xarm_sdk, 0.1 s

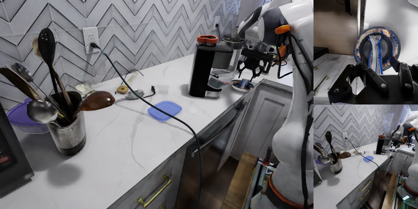R 602 289 60, -7 5 -100, 1 100 5, 64. Camera -510 156 469, 70 47 -53, 59 -81 6
arm.set_servo_cartesian([601.5, 288.6, 60.5, 177.3, -4.3, 179.4])
arm.set_gripper_position(616)

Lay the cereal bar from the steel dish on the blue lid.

arm.set_servo_cartesian([604.7, 288.5, 32.2, 177.1, -3.0, 179.0])
